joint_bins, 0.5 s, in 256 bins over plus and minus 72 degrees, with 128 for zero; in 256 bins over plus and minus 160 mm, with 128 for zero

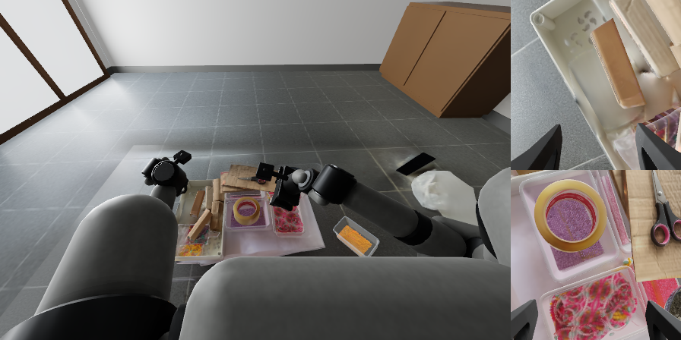R joints -13 42 -50 -146 -23 73 -43, 410 1 429, 33 42 -85, 94 -27 23, 75. L joints 12 30 9 -132 -64 71 -92, 469 348 383, 36 -2 -93, -42 -90 -14, 49. Torso joints 172. Base. Camera 64 59 894, 69 1 -72, 1 -100 -1

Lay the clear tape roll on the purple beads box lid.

127 144 134 123 161 118 154 226 128 128 128 128 128 128 128 142 128 128 128 128
